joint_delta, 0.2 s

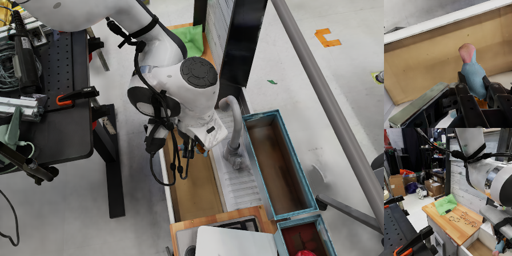R joints -25 63 2 -89 -5 148 -5, 591 -250 208, -6 1 -100, 25 97 0, 22. Camera 549 -570 959, 7 45 -89, 99 -16 0

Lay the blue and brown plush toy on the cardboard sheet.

R513585477608521464564478
